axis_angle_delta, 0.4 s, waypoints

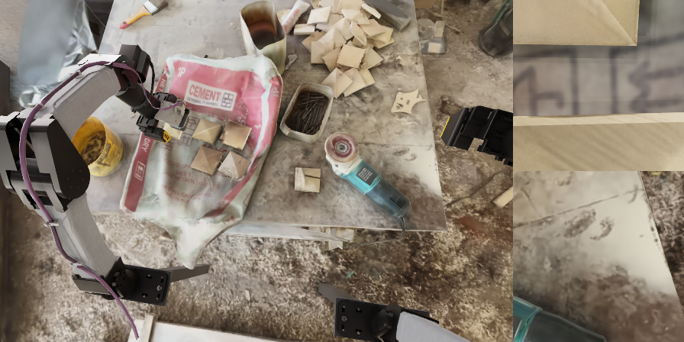R 344 -377 291, 47 -9 -88, -22 -98 -1, 93. L 430 281 53, 1 -28 -96, -98 19 -7, 70. Camera 110 -46 716, 30 10 -95, 14 -99 -6

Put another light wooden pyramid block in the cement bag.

right position: 0.0 0.0 0.0; rotation: 0.14 0.99 0.02 0.1; gripper: 9.3
left position: -1.0 -0.4 -1.5; rotation: -0.18 0.89 -0.42 4.8; gripper: 2.9
